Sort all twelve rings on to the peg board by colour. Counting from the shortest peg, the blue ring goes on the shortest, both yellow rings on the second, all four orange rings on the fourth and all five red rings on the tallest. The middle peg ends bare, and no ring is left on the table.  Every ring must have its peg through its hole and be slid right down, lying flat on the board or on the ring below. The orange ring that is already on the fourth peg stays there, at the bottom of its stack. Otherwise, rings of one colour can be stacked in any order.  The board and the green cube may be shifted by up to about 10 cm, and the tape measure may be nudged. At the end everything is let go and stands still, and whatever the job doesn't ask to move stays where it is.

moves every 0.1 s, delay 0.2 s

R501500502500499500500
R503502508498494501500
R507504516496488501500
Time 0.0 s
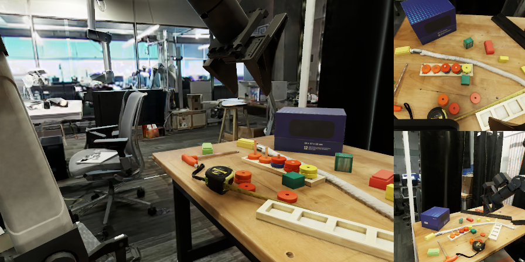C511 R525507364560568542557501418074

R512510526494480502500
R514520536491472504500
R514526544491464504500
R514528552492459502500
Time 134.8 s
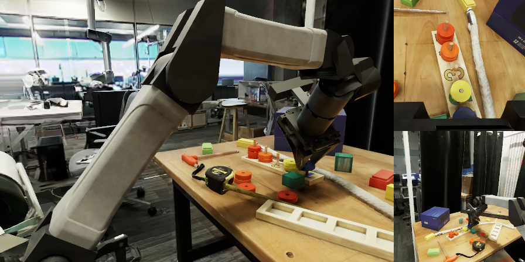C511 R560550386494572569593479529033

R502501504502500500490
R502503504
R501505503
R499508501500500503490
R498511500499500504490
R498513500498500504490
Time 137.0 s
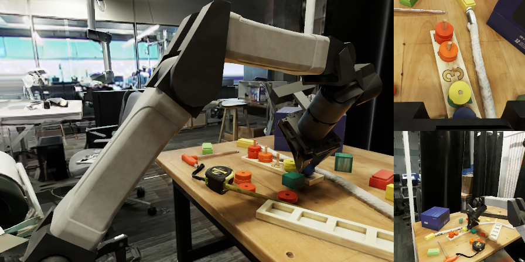C511 R560552387493571570594480529033

R502500501
R503500502501500499490
R503500502
R503500502
R503501502
R503502502
R502503502
R501503501
R500504500
R499504499
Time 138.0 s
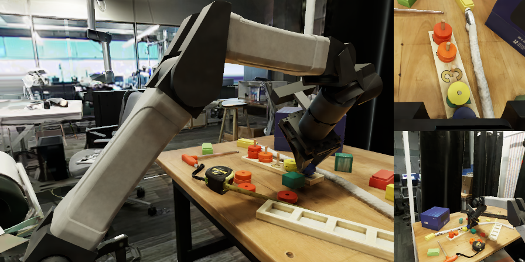C511 R561552387494570571593479529033

R499504499
R499504499
R499504500
R498504499
R498503499
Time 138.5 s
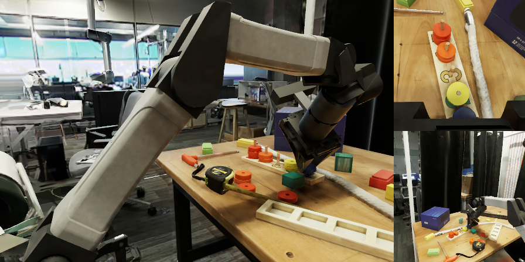C511 R561552387494570571593479529033

R498501499
hold
hold
R499498500
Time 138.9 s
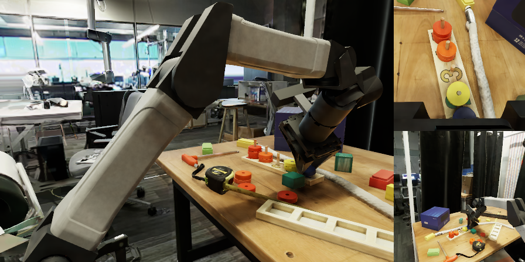C511 R561553387493570571594480529033

R499498500
R500498500
R500498500
R500498500
R500498500
R500498500
R500500500500500501490
R500503500
R500504500500503504490
R500505500499506506490
R500506501499510509490
R501506501499513511490
R502507501499515512490
R502507501499515513490
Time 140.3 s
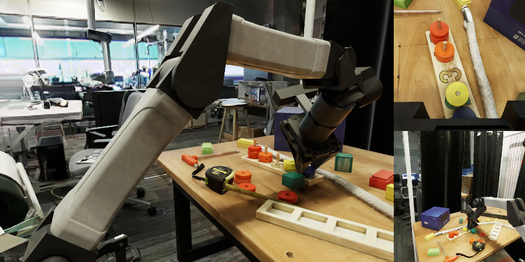C511 R561554387494570571597486522033

R502505501499511509490
R502502501500507505490
R503502501500504503490
R502502501
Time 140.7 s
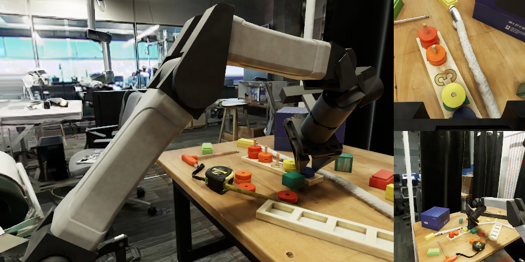C511 R561554387497570571599494510033

R502502501
R502502501
R503502501
R502502501
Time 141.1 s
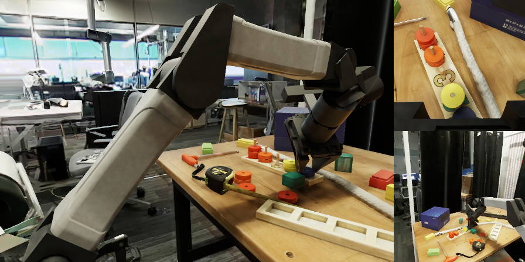C511 R560554387497570571600496509033

R503502501
R503502501
R502502501
R501501501
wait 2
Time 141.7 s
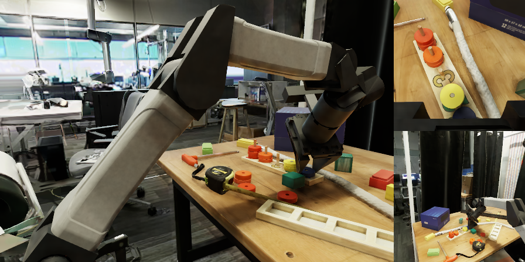C511 R561554387497570571600496508033

hold
hold
R500501500500499500518
R500501500500499500518
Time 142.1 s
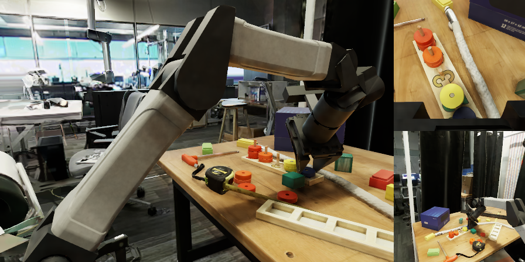C511 R561554387497570571600496508033

R500501500500499500514
R498501499
hold
hold
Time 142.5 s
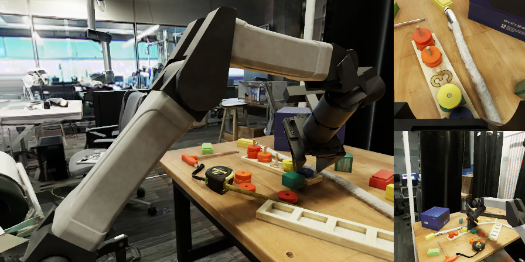C511 R561554388496570572600497508049

hold
hold
R500495499500500498500
R500489499501500497500
